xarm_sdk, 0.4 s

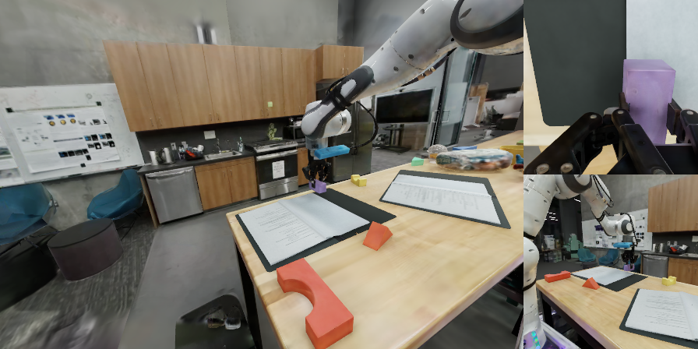R 646 -98 66, -1 -1 -100, 23 97 -1, 31. Camera 152 499 369, 81 -51 -30, -56 -82 -10
arm.set_servo_cartesian([646.1, -98.2, 66.1, -179.2, -0.2, 166.8])
arm.set_gripper_position(316)

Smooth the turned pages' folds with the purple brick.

arm.set_servo_cartesian([603.4, -152.7, 79.2, -180.0, 0.1, 167.3])
arm.set_gripper_position(2)
